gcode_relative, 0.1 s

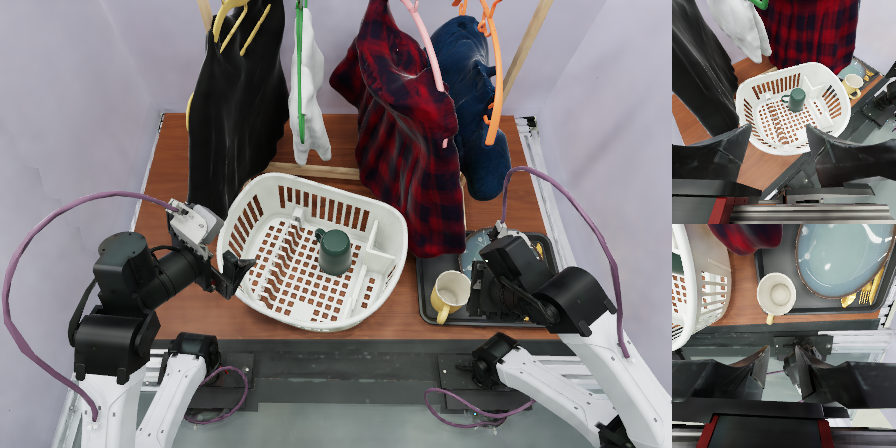R 96 -255 204, 43 4 -90, -4 -100 -6, 42. L 155 208 325, 75 -58 -31, -61 -79 -1, 86. Camera -151 30 965, 48 0 -88, 1 -100 1

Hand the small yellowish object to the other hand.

T1 G91 G1 X4.7 Y-7.3 Z-10.4 A0.1 B1.9 C-3.2 S37.0
T2 G91 G1 X0.0 Y0.0 Z0.0 A0.0 B0.0 C0.0 S87.1
